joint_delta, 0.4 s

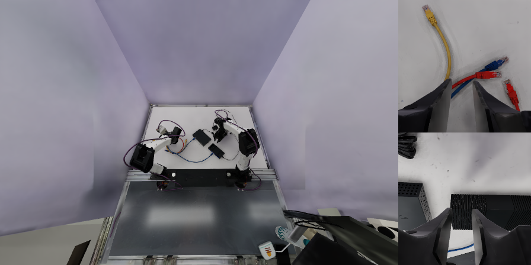R joints 23 106 76 -60 0 69, 281 -145 56, 0 0 -100, -70 -71 0, 22. L joints -24 83 45 -35 -56 -73, 291 310 84, 49 69 -53, 83 -55 4, 27. Camera -171 11 954, 52 0 -86, -1 -100 -1

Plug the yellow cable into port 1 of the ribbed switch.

R500500500500500500499 L622589525513468475501
